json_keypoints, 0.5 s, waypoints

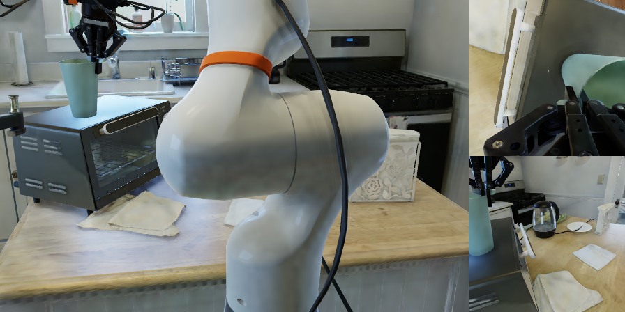R 572 419 320, 1 13 -99, 8 99 13, 3. Camera -501 -3 468, 95 9 -31, 10 -100 0
{"arm": {"points": [570.7, 403.3, 439.2, 571.3, 407.6, 318.7, 573.3, 430.7, 321.8]}}

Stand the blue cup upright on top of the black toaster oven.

{"arm": {"points": [570.3, 404.5, 435.2, 569.6, 396.8, 313.3, 573.2, 442.4, 319.1]}}
